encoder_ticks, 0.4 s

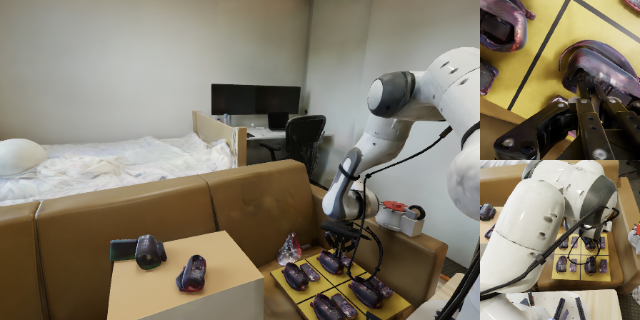R joints -38 59 2 -109 -11 166 42, 465 -308 140, -1 1 -100, 92 38 0, 7. Camera 1 467 776, 81 -52 -28, -54 -84 0
1621,2720,2073,805,1927,3942,2529,7

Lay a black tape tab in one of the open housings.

1629,2761,2068,853,1929,3943,2535,0
